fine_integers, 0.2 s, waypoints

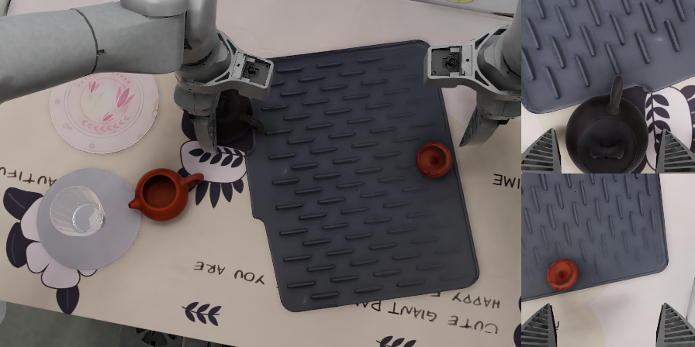R 451 -243 127, 14 -2 -99, 98 14 14, 119. L 403 109 25, -1 -9 -100, -100 7 1, 117. Base. Camera 91 -9 1035, 22 4 -98, 17 -98 0
45079,-24294,12748,19793,22790,1130,11898,40278,10894,2506,20925,-22477,883,11673,0,0,0

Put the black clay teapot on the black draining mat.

45123,-24365,12774,19877,22826,1056,11898,40544,10535,2106,20924,-22475,879,10615,-54,-6,7
